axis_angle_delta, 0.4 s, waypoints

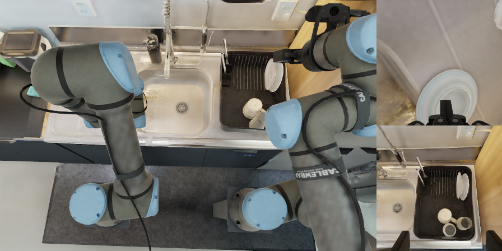R 380 -315 598, 46 1 -89, 0 -100 -1, 88. L 489 286 90, 24 38 -89, 42 78 45, 0. Camera -13 -42 1204, 31 2 -95, 3 -100 -1

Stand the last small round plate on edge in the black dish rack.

left position: -0.3 -0.9 -1.7; rotation: 0.52 0.47 -0.71 24.1; gripper: 0.0
